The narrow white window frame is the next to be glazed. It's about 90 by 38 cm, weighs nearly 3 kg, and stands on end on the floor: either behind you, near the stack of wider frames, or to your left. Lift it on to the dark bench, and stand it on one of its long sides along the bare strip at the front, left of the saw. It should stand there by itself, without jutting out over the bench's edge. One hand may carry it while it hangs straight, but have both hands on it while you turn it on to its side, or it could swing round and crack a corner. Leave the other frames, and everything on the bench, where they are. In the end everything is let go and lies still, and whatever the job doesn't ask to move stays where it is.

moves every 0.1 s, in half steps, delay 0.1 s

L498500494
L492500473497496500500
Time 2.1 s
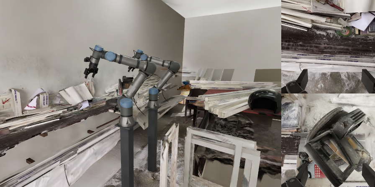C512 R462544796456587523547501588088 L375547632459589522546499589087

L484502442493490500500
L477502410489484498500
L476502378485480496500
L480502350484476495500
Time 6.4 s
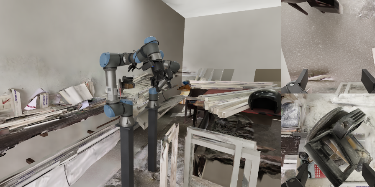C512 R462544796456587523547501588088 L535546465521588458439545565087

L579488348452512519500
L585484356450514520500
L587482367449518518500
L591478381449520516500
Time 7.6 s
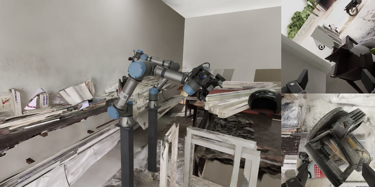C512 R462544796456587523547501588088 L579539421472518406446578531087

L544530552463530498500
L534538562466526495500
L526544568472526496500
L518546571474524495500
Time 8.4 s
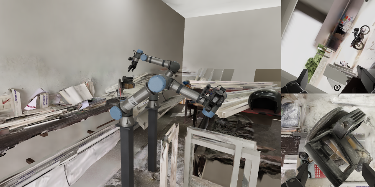C512 R462544796456587523547501588088 L588553444444489418458589517087

L503530538490510497500
L502518523496506498500
L502508509
L501504502
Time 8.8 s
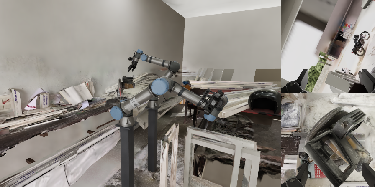C512 R462544796456587523547501588088 L588557449440487421460590516087

hold
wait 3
L500506507497502500500
L500522527493506498500
L499548558488514494500
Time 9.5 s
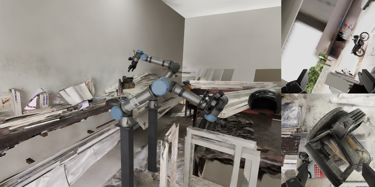C512 R462544796456587523547501588088 L588558451439486422461591515087

L496578591484522492500
L491608622480528487500
L485636649478534487500
L478662674477538482500
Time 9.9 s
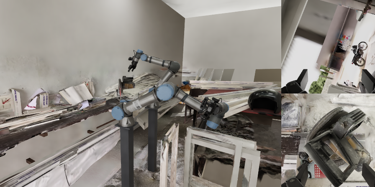C512 R462544796456587523547501588088 L587576471426483436470595509087

L469686691478542481500
L463704703482542479500
L456716708484544479500
L453716703486542478500
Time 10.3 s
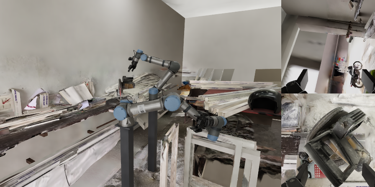C512 R462544796456587523547501588088 L580612508409487460484599503087

L451708692490540480500
L454690672493536480500
L461662644496530485500
L471622607498522487500
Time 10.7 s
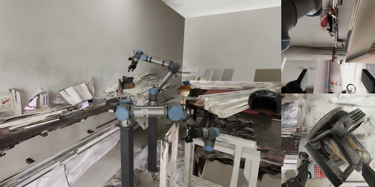C512 R462544796456587523547501588088 L572648541401497484497600500087

L481574564500514493500
L492532529499506496500
L498508507
hold
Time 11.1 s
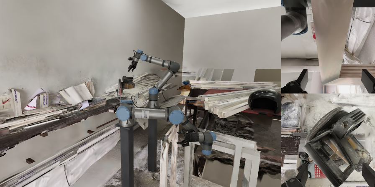C512 R462544796456587523547501588088 L569657549401500490500600500087

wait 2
L493500508
L479498528500502500500
L461496554
L447490570500504500500
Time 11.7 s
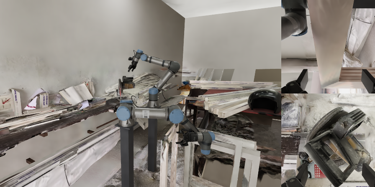C512 R462544796456587523547501588088 L566657553400500491500600500087

L445488566
L458490547500504500500
L480494523
L495498506
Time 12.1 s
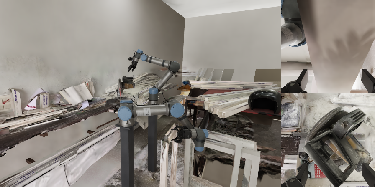C512 R462544796456587523547501588088 L558656562400500493500600500087

hold
hold
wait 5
L500500500500500500464
L500500500500500500464
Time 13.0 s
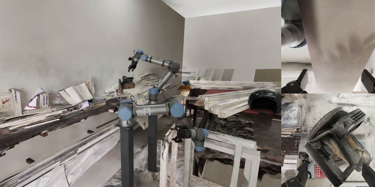C512 R462544796456587523547501588088 L558656563400500493500600500087

L500500500500500500465
L500500500500500500481
L500500500500500500495
hold
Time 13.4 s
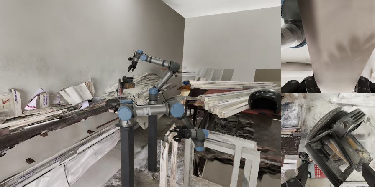C512 R462544796456587523547501588088 L558656563400500493500600500052

hold
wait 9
L500500500500500500460
L500500500500500500460
L500500500500500500460
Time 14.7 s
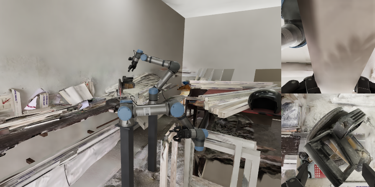C512 R462544796456587523547501588088 L558656563400500493500600500052

L500500500
L500500500
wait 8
L499498498
L499496498
L498492497
L498488494
L497484492
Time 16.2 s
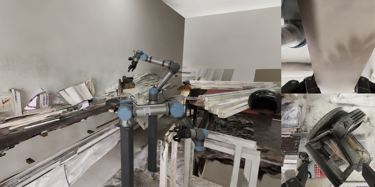C512 R462544796456587523547501588088 L557655562400500492500600500052

L496480491
L492478486
L488474481
L484470475500498500490
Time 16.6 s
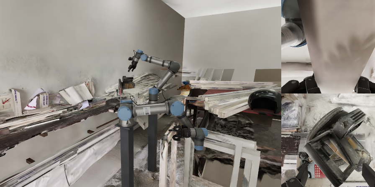C512 R462544796456587523547501588088 L556652560400500492500600500052

L481466472
L477460462501496502490
L476458458
L471452452501496502490
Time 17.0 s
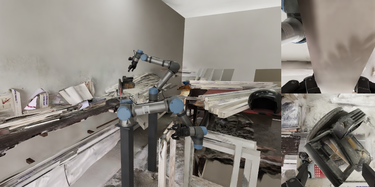C512 R462544796456587523547501588088 L551646554400500490500600500051

L470452447
L466446441500496500490
L463446438
L462442436498496501490
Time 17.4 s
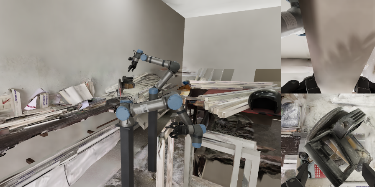C512 R462544796456587523547501588088 L545638544401500488500600500051

L462444436
L465444436500496500490
L463444438
L463444438501496502490
